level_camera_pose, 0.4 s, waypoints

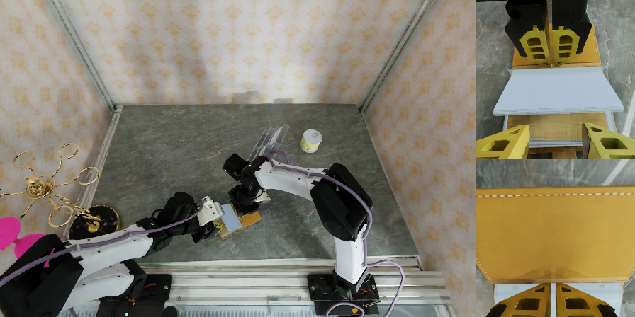R 12 813 328, -25 96 -15, 48 -1 -88, 0. L -54 788 290, 68 65 34, 44 1 -90, 33. Camera 829, 2 83 56, 100 -2 0
R503703332475596485548499412000 L487697323568565534544501410033

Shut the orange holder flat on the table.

R505702333477596486548499412000 L486699322567566535546500411033
